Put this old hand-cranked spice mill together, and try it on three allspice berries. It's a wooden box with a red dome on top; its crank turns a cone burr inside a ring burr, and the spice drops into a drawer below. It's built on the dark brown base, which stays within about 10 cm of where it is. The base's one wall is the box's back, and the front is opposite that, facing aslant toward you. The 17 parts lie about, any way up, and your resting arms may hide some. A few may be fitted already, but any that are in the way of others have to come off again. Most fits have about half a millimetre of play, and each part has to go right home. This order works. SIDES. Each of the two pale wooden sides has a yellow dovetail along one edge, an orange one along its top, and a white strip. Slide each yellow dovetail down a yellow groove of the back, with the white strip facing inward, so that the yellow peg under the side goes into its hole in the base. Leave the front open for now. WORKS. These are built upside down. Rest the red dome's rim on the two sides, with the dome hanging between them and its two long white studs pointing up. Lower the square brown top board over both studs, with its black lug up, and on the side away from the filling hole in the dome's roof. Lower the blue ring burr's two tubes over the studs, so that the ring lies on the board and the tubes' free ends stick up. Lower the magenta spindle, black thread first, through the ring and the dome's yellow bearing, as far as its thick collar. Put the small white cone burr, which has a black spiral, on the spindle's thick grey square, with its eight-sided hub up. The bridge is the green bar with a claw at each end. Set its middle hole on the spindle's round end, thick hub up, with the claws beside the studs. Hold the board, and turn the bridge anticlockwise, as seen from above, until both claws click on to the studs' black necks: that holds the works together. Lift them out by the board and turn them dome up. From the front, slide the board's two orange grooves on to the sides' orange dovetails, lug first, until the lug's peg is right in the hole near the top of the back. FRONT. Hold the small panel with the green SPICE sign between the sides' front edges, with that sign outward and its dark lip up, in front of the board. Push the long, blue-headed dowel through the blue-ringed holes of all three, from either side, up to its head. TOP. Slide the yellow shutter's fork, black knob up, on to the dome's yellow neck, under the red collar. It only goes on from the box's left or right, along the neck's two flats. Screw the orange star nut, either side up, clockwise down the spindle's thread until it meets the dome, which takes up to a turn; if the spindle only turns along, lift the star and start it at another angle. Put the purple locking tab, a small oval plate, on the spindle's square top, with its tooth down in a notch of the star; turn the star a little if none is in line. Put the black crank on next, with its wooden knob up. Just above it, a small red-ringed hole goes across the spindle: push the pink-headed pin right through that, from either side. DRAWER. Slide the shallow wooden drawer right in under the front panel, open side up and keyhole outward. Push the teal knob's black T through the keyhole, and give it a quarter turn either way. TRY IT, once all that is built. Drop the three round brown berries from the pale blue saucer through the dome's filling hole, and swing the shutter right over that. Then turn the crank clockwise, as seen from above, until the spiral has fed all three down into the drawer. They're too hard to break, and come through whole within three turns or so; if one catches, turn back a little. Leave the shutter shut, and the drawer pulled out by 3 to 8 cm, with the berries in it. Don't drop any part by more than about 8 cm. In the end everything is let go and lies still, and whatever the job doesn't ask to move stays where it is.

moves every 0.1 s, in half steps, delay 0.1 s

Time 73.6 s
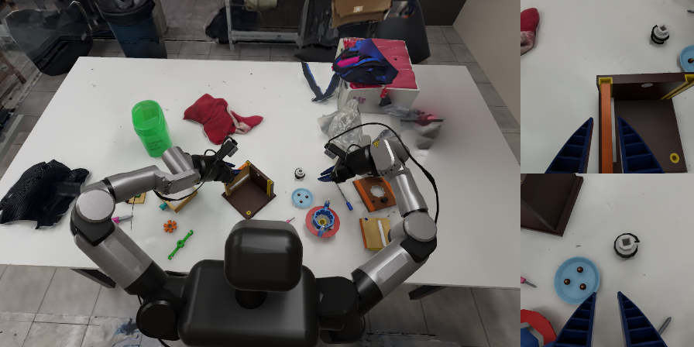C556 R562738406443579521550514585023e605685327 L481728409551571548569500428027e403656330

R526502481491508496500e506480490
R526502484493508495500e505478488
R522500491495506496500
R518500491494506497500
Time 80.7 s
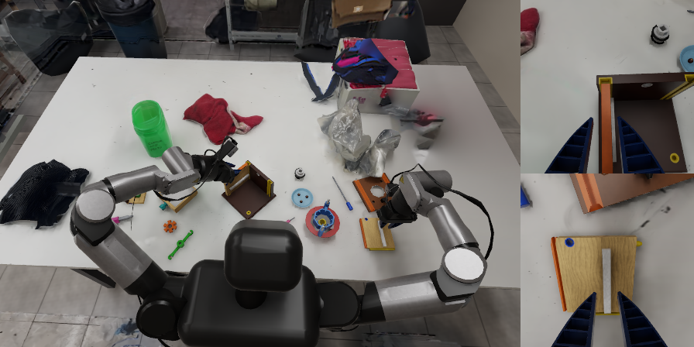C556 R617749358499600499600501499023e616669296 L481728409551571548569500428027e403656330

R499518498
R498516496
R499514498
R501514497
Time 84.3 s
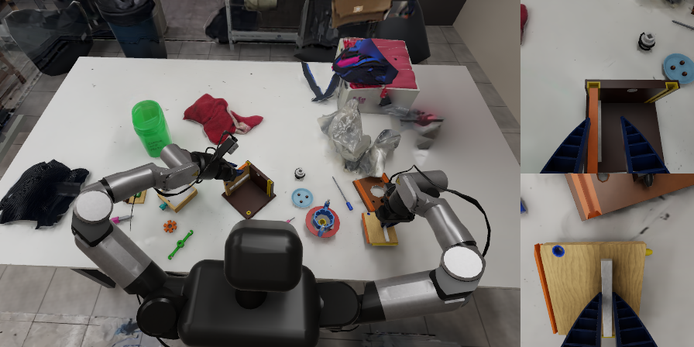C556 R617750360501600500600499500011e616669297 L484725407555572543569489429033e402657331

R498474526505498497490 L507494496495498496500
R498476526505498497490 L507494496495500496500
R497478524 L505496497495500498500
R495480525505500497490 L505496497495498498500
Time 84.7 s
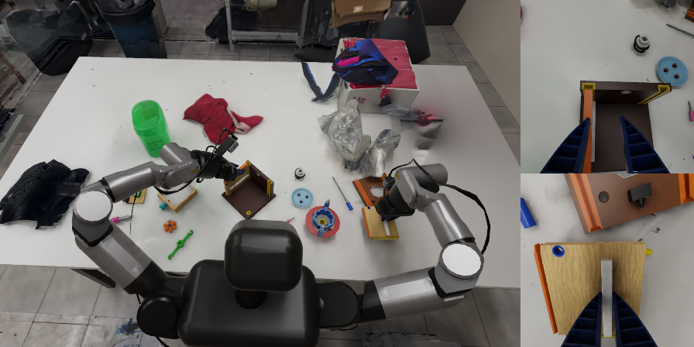C556 R617747363503600503600497501011e615669299 L485724406557572540569485430033e402658331

R494480528505500497490 L507496496495498496500
R494480528505498497490 L507494496495500496500
R495480530507498496490 L507496496495500496500
R494480528507498496490 L506496499496498497500
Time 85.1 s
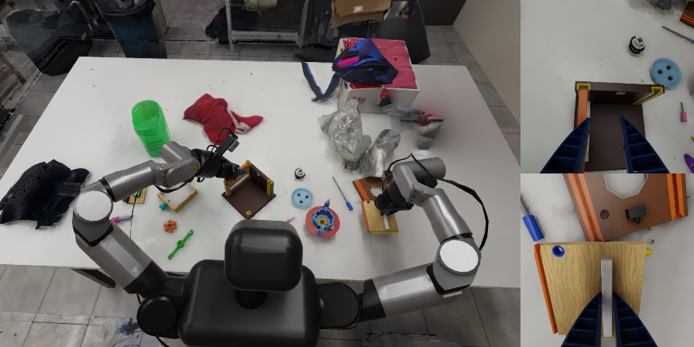C556 R617743368506600506600494501011e614668302 L486723405559572538569480431033e402658332

R493480529505498497490 L505496497495498498500
R494480531505498497490 L507494496494500497500
R494482528505498497490 L508494498
R493482524505500497490 L507498496496498497500
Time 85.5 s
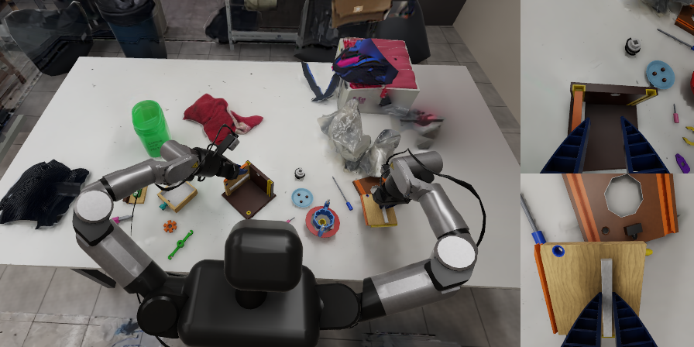C556 R616740374508599509600492502011e613668305 L488721404560572536569477432033e402658332

R491482525505500497490 L508498494495498498500
R488480529506498499490 L510498493494500497500
R488480529506498499490 L509496495495500496500
R490480528507498496490 L507498496496500497500
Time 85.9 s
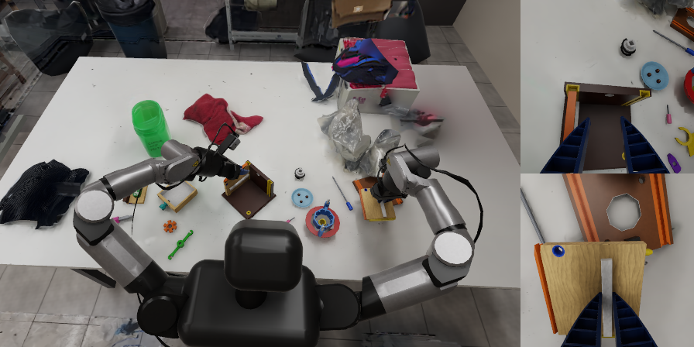C556 R614737378509599512600490502011e612667307 L489721403561571534569473433033e403658332

R489480526507498496490e488484511 L509498495495500498500
R487480527505498497490e487484514 L509496495494498497500
R490482524 L507498496
R489484522504498498490 L507498496496500497500
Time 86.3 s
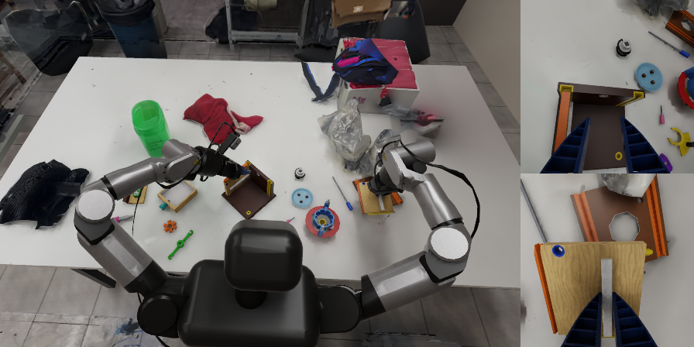C556 R612734383512598515599488502011e610665310 L491720402562571532569469434033e403658333

R487484523505498497490 L509498495495500498500
R482482525506498499490 L509498495494500497500
R480482526506496499490 L511498494494500497500
R482482525506496499490 L509498495495498498500
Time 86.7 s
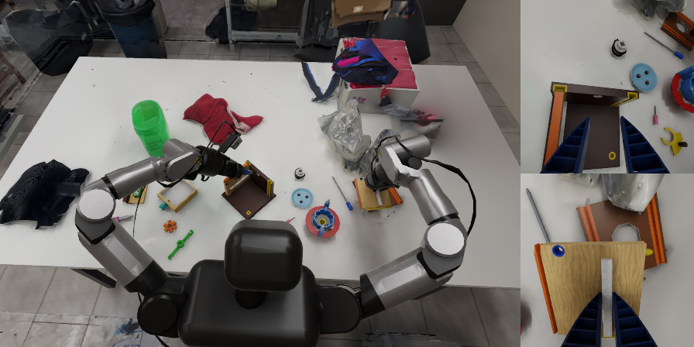C556 R610731387513598518599486503011e608664312 L492720401564571529568465436033e404659333

R482480525506498499490 L509496495495498498500
R483480527506498499490 L508496494496500497500
R485484524506498499490 L509498495496500497500
R482486521 L509498495496500497500
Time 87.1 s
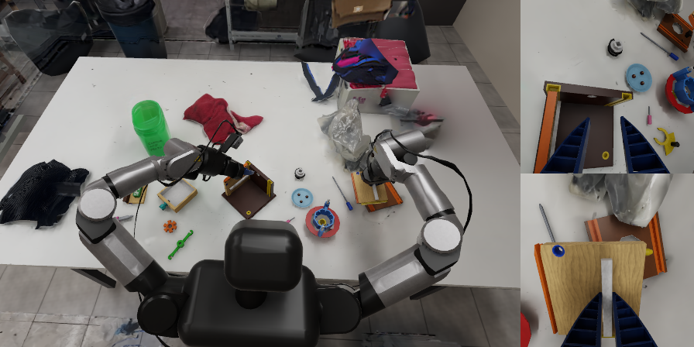C556 R607729391514597521599485504011e607663315 L494719400565571528568462437033e404659334

R477484521504498500490 L510498493494500497500
R475482522506496499490 L509498495494498497500
R477484521506496499490 L509500495495498498500
R475484520 L511498494495500498500
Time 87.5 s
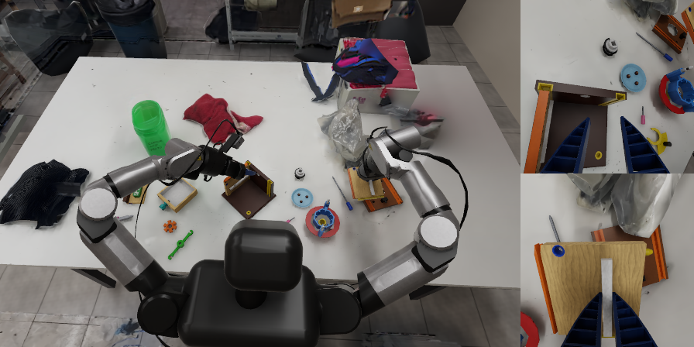C556 R603726395514596524599484505011e605663317 L495718399566571525568459439033e405659334

R473484521504498500490 L511498494495500498500
R475484522505498502490 L511498494494500497500
R480486517 L508500494
R477486517505496502490 L507500496496498497500
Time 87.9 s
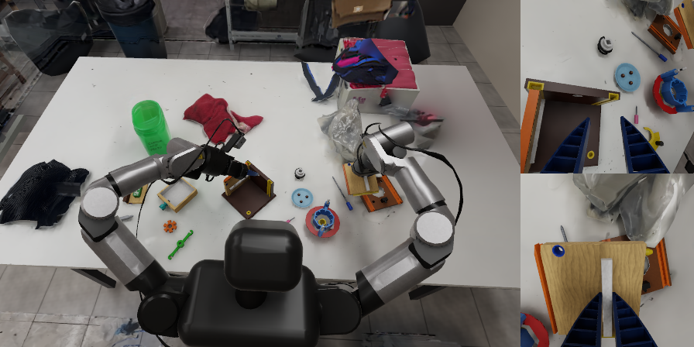C556 R599724398514596526599484506011e603662319 L497718397567570523567455441033e406659335

R473486517505496502490 L511498494495498498500
R470486516 L511498492495500498500
R470486516504496503490 L510498493495500498500
R470486516504496503490 L509498495494500497500
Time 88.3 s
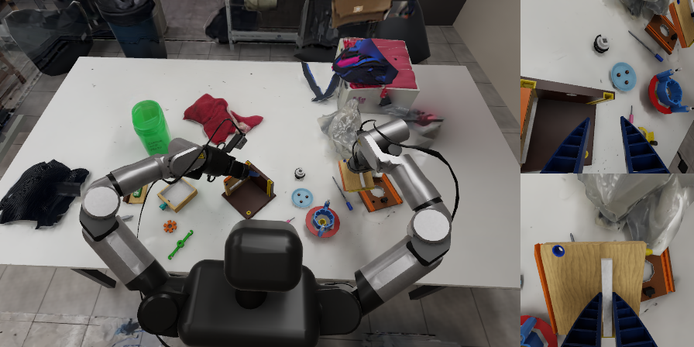C556 R595723401513595528599485507011e601661321 L499718396568570521567452443033e406659335

R470488516504496503490 L511498494494500497500
R468486517504496503490 L511500494
R473488514504496503490 L509500495496498497500
R473488512505496504490 L509498495495498498500
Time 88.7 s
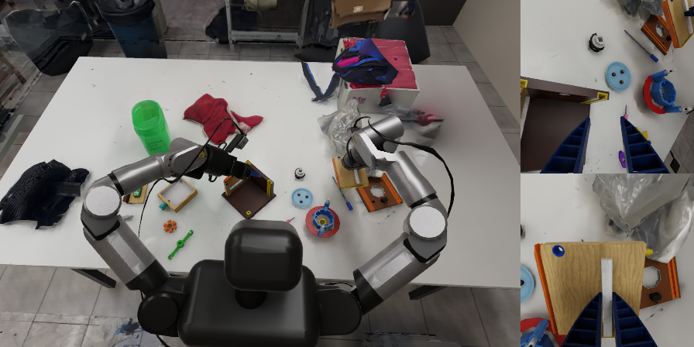C556 R589721404511595530598486510011e599661323 L500717395569570518566449445033e407659336

R471488513503496505490 L510498493495500498500
R466488513503496505490 L512498493495500498500
R468488512503496505490 L511498494494500497500
R468488512503496505490 L511500494494500497500
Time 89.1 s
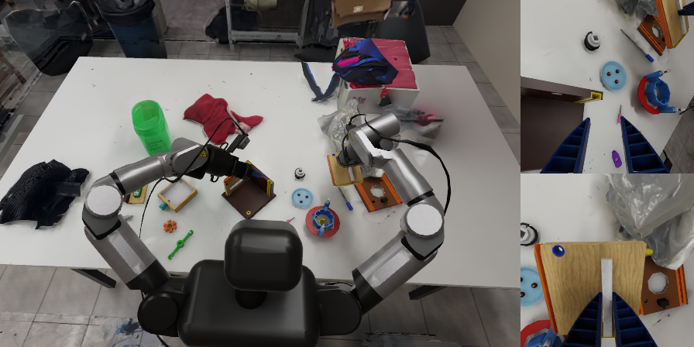C556 R585720406508595531599488511011e598660324 L502717394570569517565447446033e407659336

R469488514503496505490 L509500495495500498500
R466488513503496505490 L510500493495498498500
R472490511505496504490 L509498495
R471490509504496507490 L511500494495500498500
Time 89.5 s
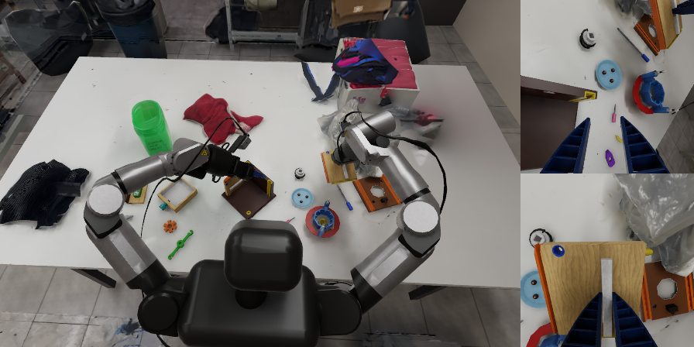C556 R579719408504595532599491514011e596660326 L504716392571569514565443449033e408659337

R470492507502494508490 L511500494495500498500
R468492508502494508490 L509500495495500498500
R465496507502494508490 L510500493494500497500
R467496506502494508490 L510500493492500498500
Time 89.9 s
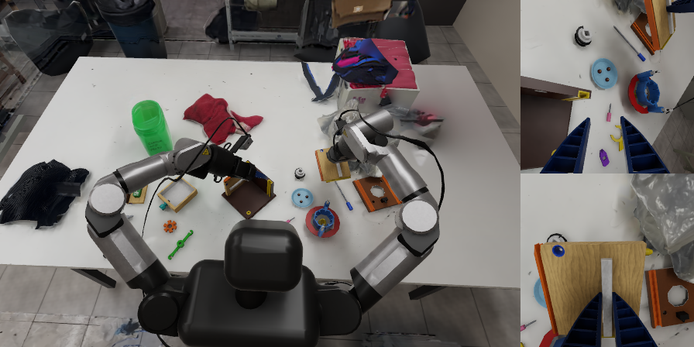C556 R573717409498594534598496517011e595660327 L506716391572568512564440451033e409659338

R467496506500496509490 L509502495493498499500
R467494506500496509490 L511500494495498498500
R475494504501496506490 L507500496
R476498501502494508490 L509500495495500498500
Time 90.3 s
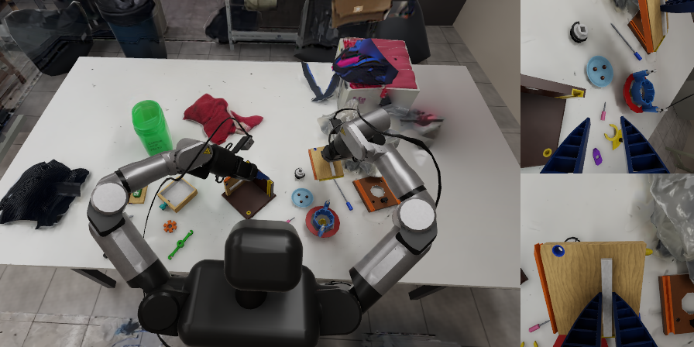C556 R567717410493594533598501520011e594660328 L507716390573568509564438454033e410660339

R470500498501494511490 L512500493494500497500
R469500496501494511490 L511502494494500497500
R469500496501494511490 L511502494492500498500
R469500496499494512490 L511500494493498499500
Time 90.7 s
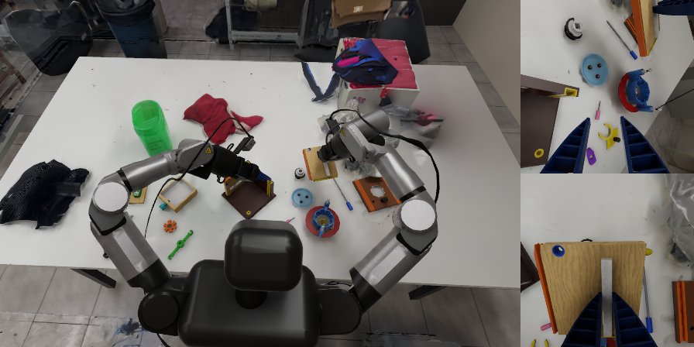C556 R562717409485593534597507523011e595661328 L509716388574567506562435457033e411660339

R469500496499494512490 L510500493493498499500
R477500499502496508490 L509500495
R478502493500494509490 L509504495495500498500
R476504488498494510490 L509502495494500497500
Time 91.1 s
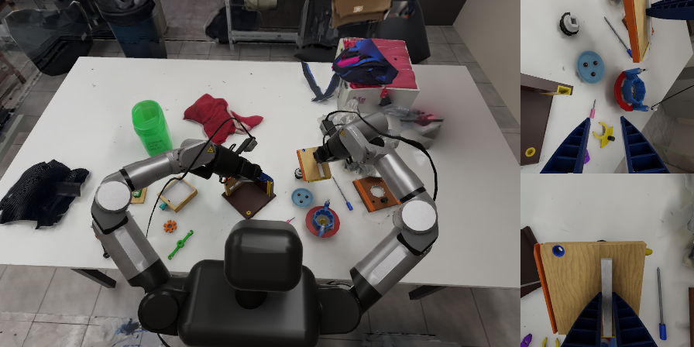C556 R556718409478592533595513527011e596662327 L511716387575566504562433460033e412660340

R473506487499494512490 L508504494492500498500
R472506485499494512490 L510502493492500498500
R475506486499494512490 L511502494492500498500
R473506487499494512490 L509504495493500499500
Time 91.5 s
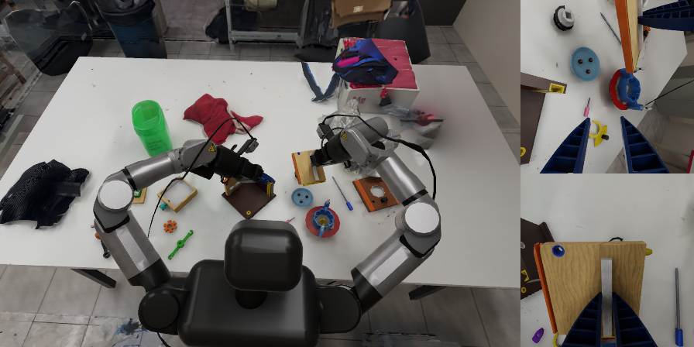C556 R551719406470590530593521531011e598663326 L513716386576565501561429463033e412661341

R476508485499494512490 L509504495493498499500
R477508483499494512490 L509504495492498498500
R479508482499494512490 L509504495492500498500
R479508482501494511490 L507506496493500499500
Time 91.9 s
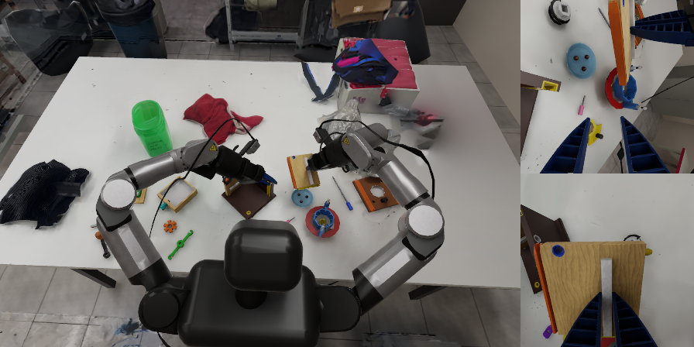C556 R546722403462588528590528534011e600665325 L514717385577564498560427468033e413662342

R479510482501494511490 L507504496495500498500
R479510482498494510490 L506504494495500498500
R483506484498496510490 L506504494495500498500
R486504487500496509490 L507504496495500498500
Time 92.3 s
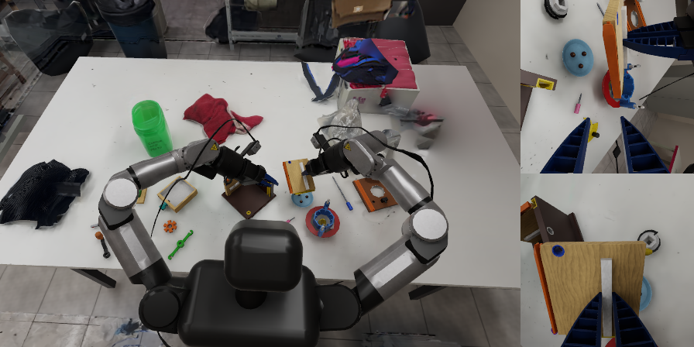C556 R543724399455585526586534538011e603667323 L515717384578563495559425470033e414663343

R488506486499496507490 L505504497495500498500
R488506486498496505490 L504504498
R489504488501498506490 L504504498496500500500
R490502490501498506490 L504502500
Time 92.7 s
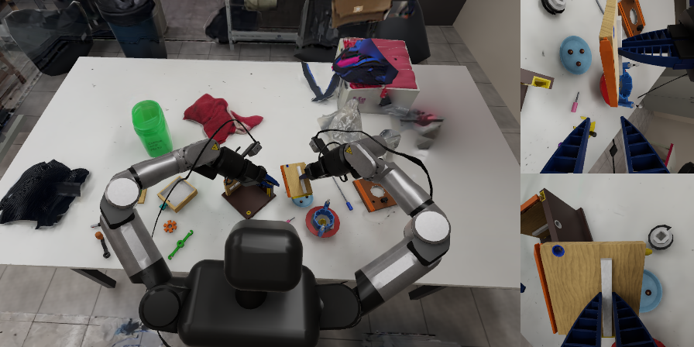C556 R540726396450583524584538539011e604668322 L516718383578562493559424473033e415664344

R492504489 L504502500496498500500
R491502491500498504490 L504502498
R492502493 L504504498
R494502494500498504490 L504504498497500499500
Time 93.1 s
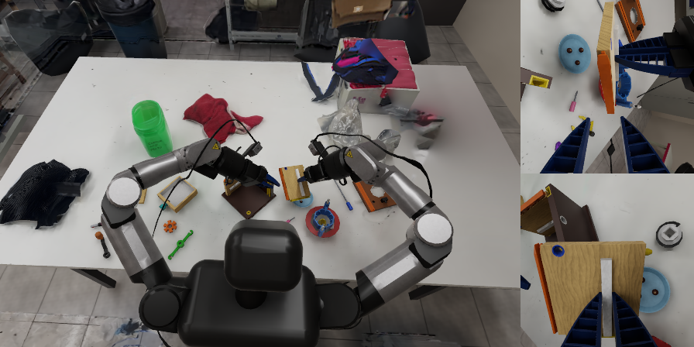C556 R539727394448582524582540540011e605668320 L517718383578562493559423474033e415664344

R493500495 L504504498
R493500495500498504490 L502502499
R493500495 L502500499497500499500
R494500494500498504490 L504502498
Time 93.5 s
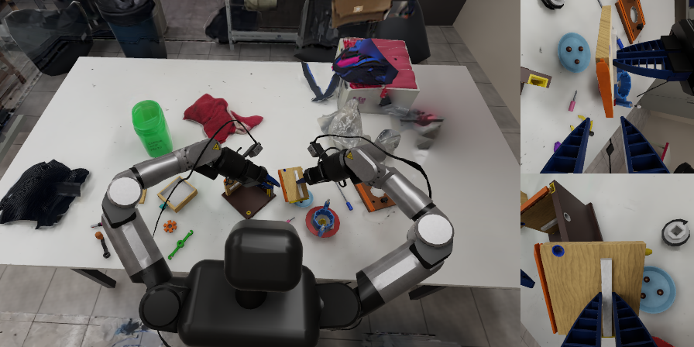C556 R538728393446581522581543541011e606669320 L517718383578562492558423475033e415664345

R494500494 L504504498
R494500494 L504502498497500499500
R493500495500498504490
R493500495
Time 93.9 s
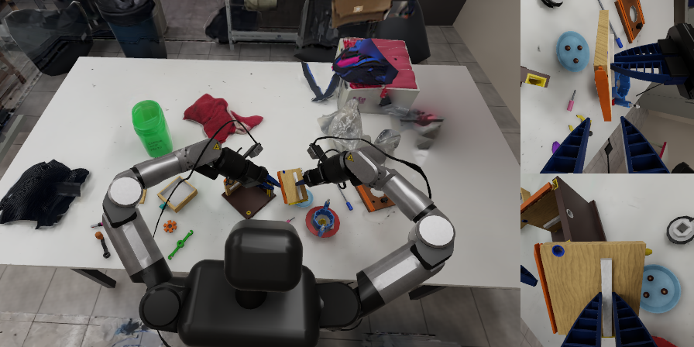C556 R537728391444580522580544542011e606669319 L517719382579561491558422476033e416665345

R495500496 L502500499497500499500
R495500496502500504490 L502502499
hold
hold
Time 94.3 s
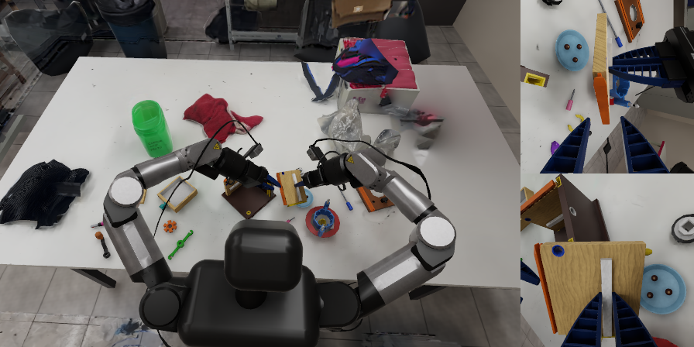C556 R536729390443579521578545543011e607670318 L518719382579561490558422477033e416665345

R496494502
R496494502
hold
hold
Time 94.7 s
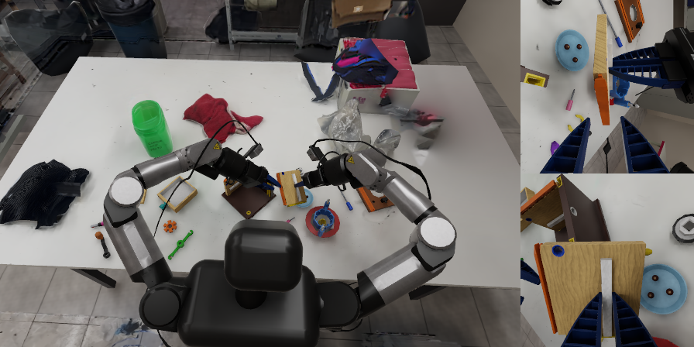C556 R536729390442579521578546543011e607670318 L518719382579561490558422477033e416665345

hold
L511508499
L519514497
L520516496
L517516498
L514516497
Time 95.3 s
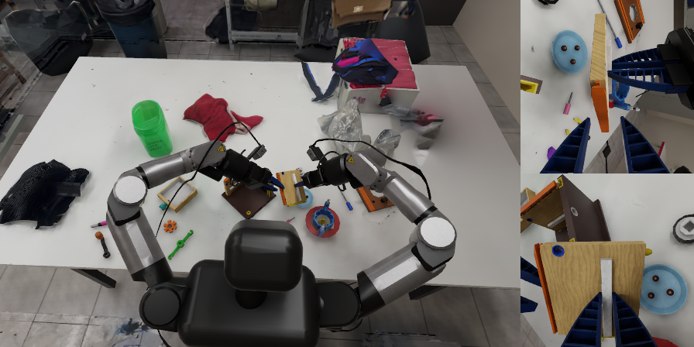C556 R536729390442579522578546543011e607670318 L521721382579561490558421477033e418666346

L512514498
L512512498
L512512496
L510512497
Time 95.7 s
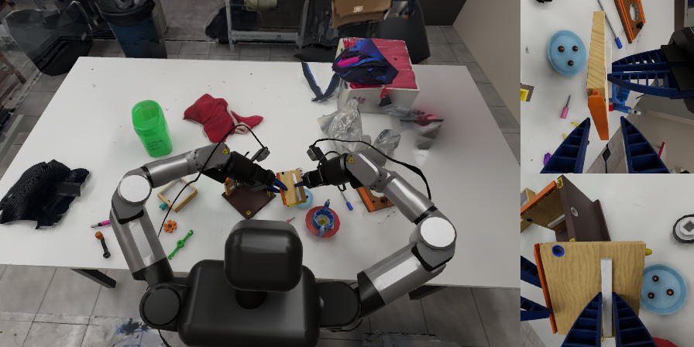C556 R536729390442579522578546543011e607670318 L524723381579560490557421477033e420667348

L508512498500502500500
L506512499
L507510501
L507506501
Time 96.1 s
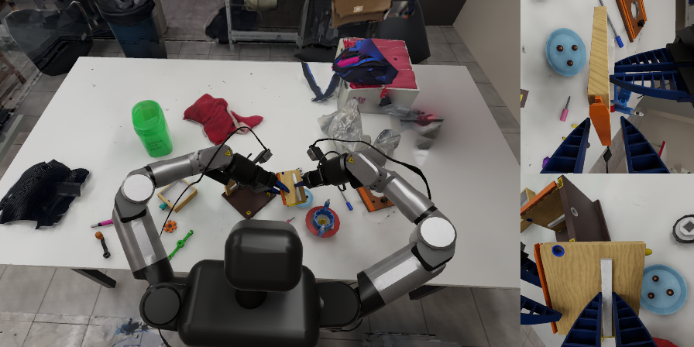C556 R536729390442579522578546543011e607670318 L526726381579561489557421477033e421668349

L505504502
L505504502
L507504501
L507506501
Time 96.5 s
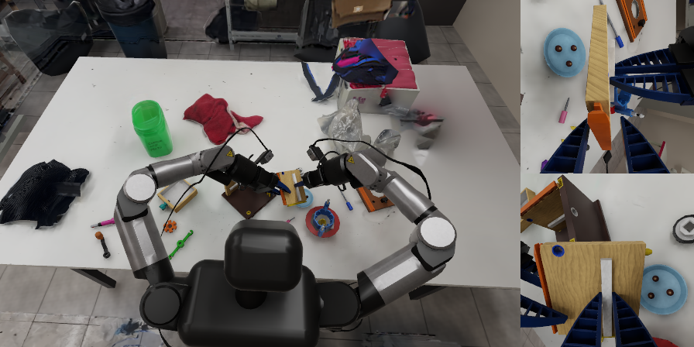C556 R536729390442579522578546543011e607670318 L527726381579561489557421477033e422668349

L505506502
L505506502
L507506501
L507506501
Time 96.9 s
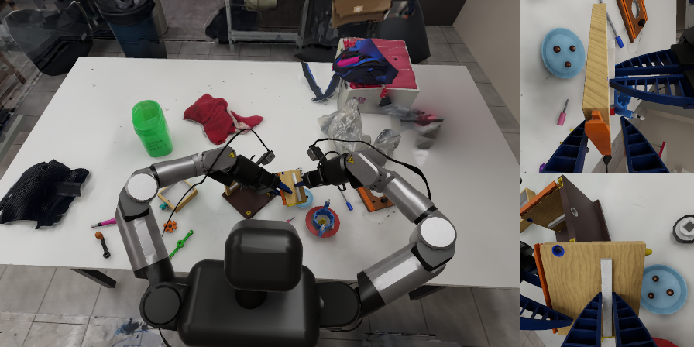C556 R536729390442579522578546543011e607670318 L528727380579560489557421477033e423669350

L507506501
L505506502
L501504502
hold
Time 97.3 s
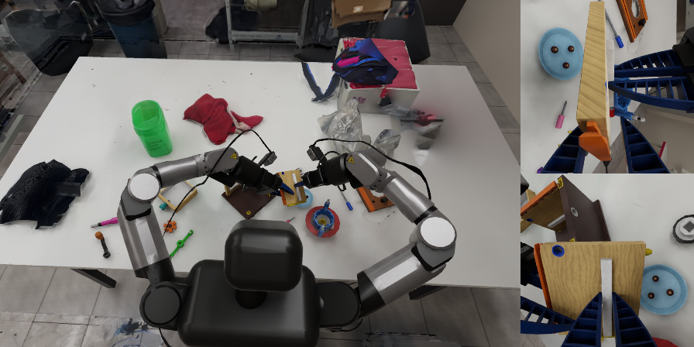C556 R536729390442579522578546543011e607670318 L530728380579560489557421477033e424669350

L499502503502500499466
L499500503502500499466
L498500501500498500480
L500500500500498500489
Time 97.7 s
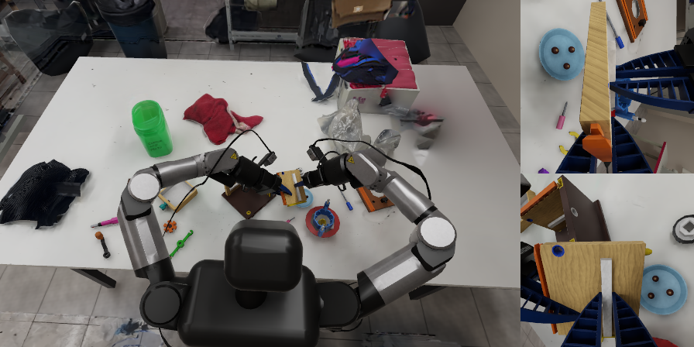C556 R536729390442578522578546543010e607670318 L529729380579560489557421477012e424669350

L500500500500500500489
L500500500500500500489
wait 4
R502502499500500500514
R502502499500500500513
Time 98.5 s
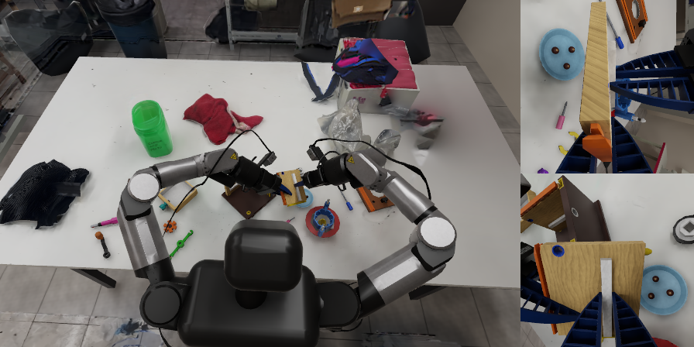C556 R536729390442578522578546543011e607670318 L529729380579560490557421477012e424669350

R500500500500500500510
hold
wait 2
R513484495
R527466490
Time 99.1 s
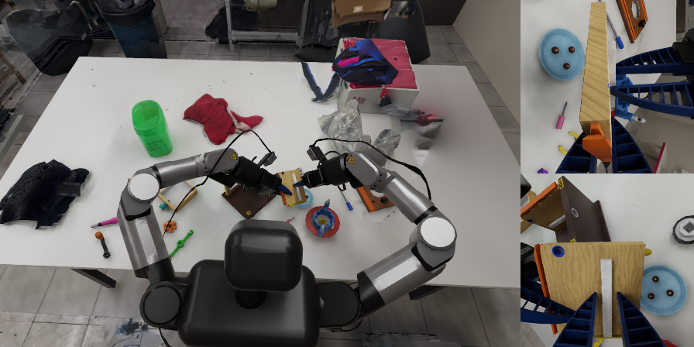C556 R536729390442578522578546543022e607670318 L529729380579560490557421477012e424669350

R534454491
R532452492
R519470497
R505488502
